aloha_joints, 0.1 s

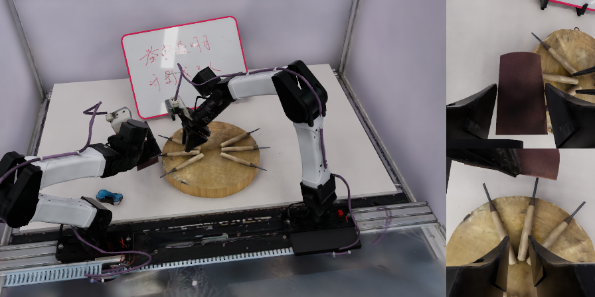R joints 40 107 76 -29 -42 -50, 266 41 103, -15 75 -65, 98 20 0, 28. L joints -45 51 21 -4 -34 -44, 243 164 115, 88 -10 -47, 8 -93 36, 66. Camera -739 62 1041, 72 -10 -69, -13 -99 0
[-0.793, 0.886, 0.373, -0.077, -0.591, -0.763, 0.78, 0.695, 1.870, 1.327, -0.510, -0.728, -0.875, 0.33]

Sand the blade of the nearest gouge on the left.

[-1.090, 0.920, 0.494, -0.514, -0.989, -1.235, 0.54, 0.680, 1.936, 1.428, -0.821, -0.841, -1.176, 0.33]
